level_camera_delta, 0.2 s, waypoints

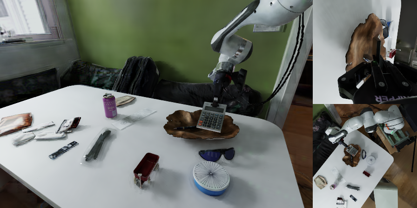R 258 325 660, -38 63 -67, -34 -77 -54, 11. Camera 431, -1 43 90, 100 3 0

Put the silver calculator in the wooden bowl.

R494507502498502504490
